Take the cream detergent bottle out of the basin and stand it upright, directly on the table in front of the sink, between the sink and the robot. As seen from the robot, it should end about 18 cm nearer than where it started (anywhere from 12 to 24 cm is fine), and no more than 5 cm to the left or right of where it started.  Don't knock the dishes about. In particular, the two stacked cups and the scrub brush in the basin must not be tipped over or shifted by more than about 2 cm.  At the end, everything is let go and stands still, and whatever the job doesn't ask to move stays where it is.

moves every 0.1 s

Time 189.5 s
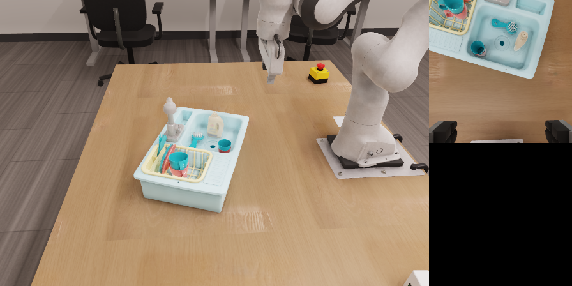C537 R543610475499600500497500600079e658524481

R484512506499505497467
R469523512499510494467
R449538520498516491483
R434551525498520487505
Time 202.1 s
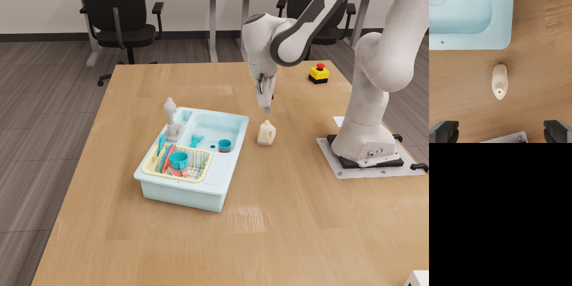C537 R551646493525597494524500597076e627517481

hold
R499502500
R499503500
R499502500
R499502500
R498502500
R498502500
R498502500
R498502500
R498502500
R498502500
R498502500
R498502500
R498502500
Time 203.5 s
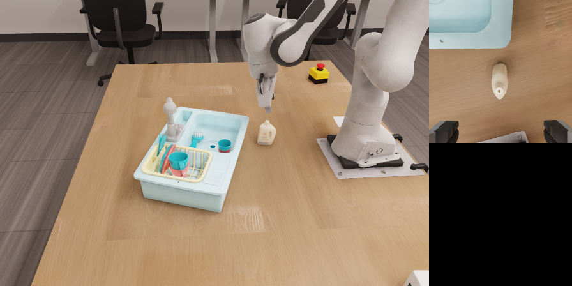C537 R551646493525597494524500597076e627517481

R498501500
R497500500
R498500500
hold
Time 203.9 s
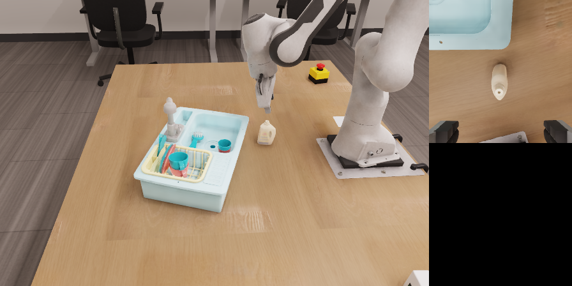C537 R551646493526596494524500597076e626517482

done
